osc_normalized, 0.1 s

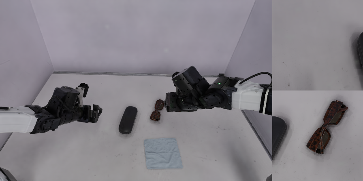R 305 -122 188, 63 24 -74, 19 -97 -16, 48. L 326 212 119, 74 -32 -59, -28 -95 17, 90. Camera -177 22 661, 76 0 -65, 1 -100 2

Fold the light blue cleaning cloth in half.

[-0.094, 0.099, -0.092, -0.042, 0.107, -0.003, 0.34, 0.000, 0.000, 0.000, 0.000, 0.000, 0.000, -1.00]
